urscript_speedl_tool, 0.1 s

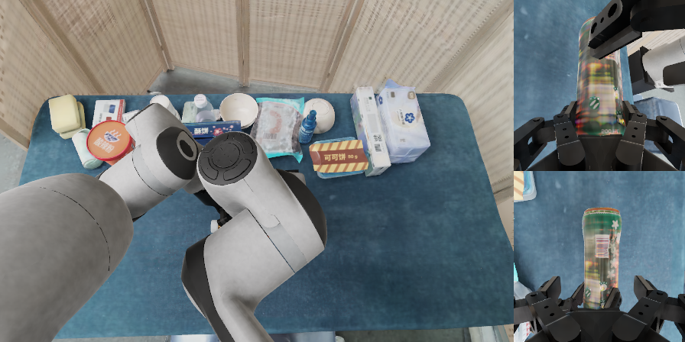R 28 627 132, 17 99 0, 1 0 -100, 85. L -7 690 132, 58 66 -47, 1 -58 -81, 52. Camera 841, 2 94 35, 100 -2 0

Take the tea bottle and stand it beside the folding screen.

speedl(in_tool([0.000, 0.000, 0.000, 0.00, 0.00, 0.00]), a=5) # right
rq_move(0) # right
speedl(in_tool([0.000, 0.000, 0.000, 0.00, 0.00, 0.00]), a=5) # left
rq_move(135) # left
